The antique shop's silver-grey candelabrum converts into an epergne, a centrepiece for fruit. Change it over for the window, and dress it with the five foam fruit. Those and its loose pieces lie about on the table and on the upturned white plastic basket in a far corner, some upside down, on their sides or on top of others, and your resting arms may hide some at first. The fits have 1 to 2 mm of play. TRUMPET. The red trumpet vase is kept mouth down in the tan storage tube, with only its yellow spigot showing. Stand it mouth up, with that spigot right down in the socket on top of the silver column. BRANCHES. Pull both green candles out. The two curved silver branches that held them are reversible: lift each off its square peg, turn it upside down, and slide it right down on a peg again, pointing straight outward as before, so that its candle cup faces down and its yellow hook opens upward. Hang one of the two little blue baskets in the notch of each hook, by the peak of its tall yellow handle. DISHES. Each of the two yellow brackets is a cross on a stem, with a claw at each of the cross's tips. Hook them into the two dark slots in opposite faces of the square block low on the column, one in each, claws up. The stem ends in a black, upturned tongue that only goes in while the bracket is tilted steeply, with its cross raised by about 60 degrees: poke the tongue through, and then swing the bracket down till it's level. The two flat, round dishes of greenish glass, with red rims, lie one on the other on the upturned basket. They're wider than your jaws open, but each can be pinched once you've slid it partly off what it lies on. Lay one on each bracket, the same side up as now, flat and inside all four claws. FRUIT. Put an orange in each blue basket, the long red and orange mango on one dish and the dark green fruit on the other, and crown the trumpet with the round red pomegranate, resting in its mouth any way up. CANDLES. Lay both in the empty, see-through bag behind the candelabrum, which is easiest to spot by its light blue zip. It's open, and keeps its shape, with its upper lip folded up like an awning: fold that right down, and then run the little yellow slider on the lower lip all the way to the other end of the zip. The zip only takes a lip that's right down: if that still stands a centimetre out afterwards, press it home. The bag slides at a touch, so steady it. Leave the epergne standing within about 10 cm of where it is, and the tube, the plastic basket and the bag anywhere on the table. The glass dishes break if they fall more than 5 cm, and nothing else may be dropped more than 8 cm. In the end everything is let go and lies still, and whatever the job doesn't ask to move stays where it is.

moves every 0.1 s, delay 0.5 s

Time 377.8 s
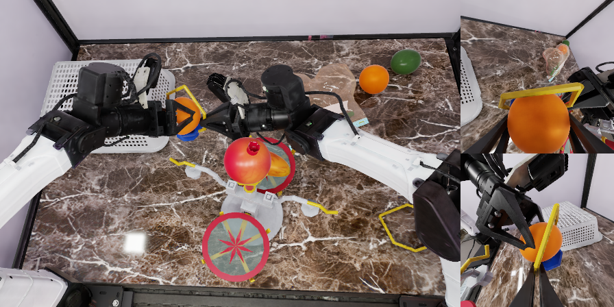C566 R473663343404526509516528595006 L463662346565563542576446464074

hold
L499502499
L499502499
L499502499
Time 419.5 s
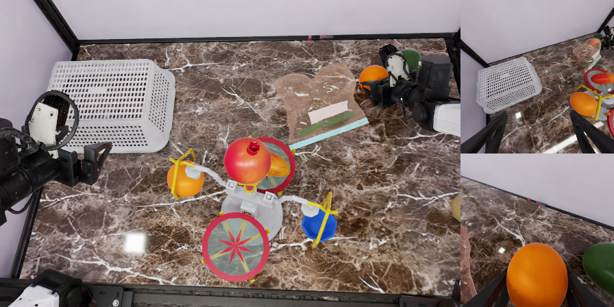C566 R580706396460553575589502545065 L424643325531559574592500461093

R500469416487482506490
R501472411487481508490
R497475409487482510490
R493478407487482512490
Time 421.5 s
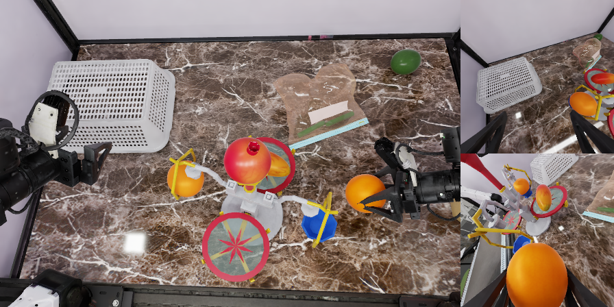C566 R550674303414551505535552577065 L424643325531559574592500461093

R499498487494498504490
R499497487494498504490
R499497489495499504490
R499497492497499503490
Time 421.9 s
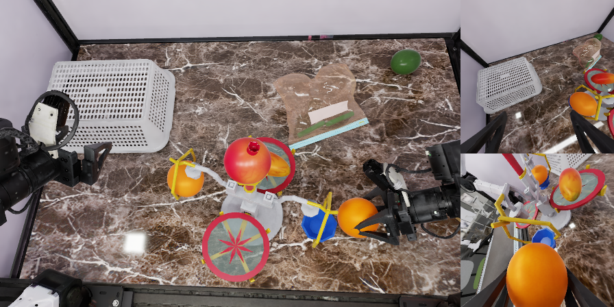C566 R546674293412548495527558577065 L424643325531559574592500461093

R500498496
hold
hold
hold
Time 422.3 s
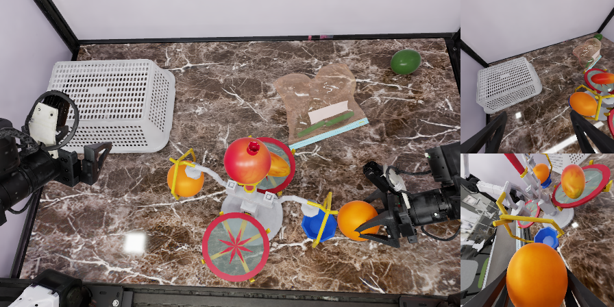C566 R546674292412546493526561575065 L424643325531559574592500461093

hold
hold
hold
hold
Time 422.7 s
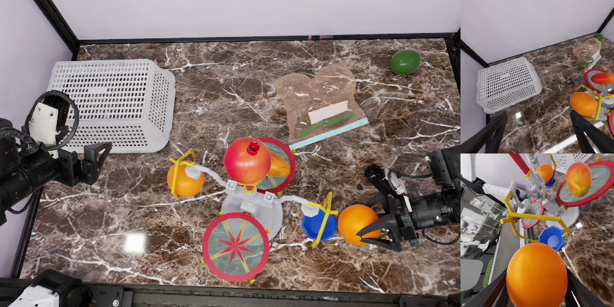C566 R546673290410544491524564573065 L424643325531559574592500461093

hold
R494501502
R487501503501499500490
R482501504502499501490
R480502506
R481504508502502500490
R482504510502503499490
R488505511502504499490
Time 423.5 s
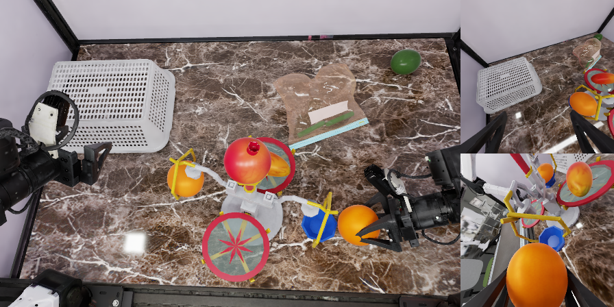C566 R545673290410543490523564574065 L424643325531559574592500461093

R490506512502505498490
R491507511502505498490
R491507510502504498490
R491508510502504498490
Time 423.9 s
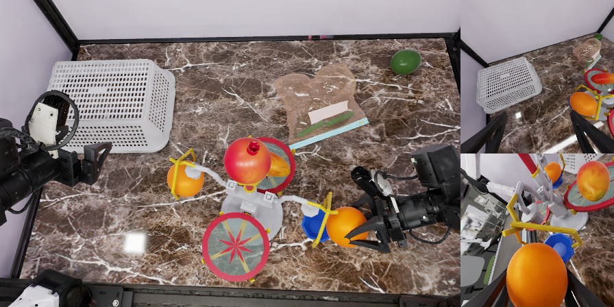C566 R540673289410541487518564575065 L424643325531559574592500461093

R491508510502504498490
R491508509502504498490
R494506509503504498490
R496504509503504498490
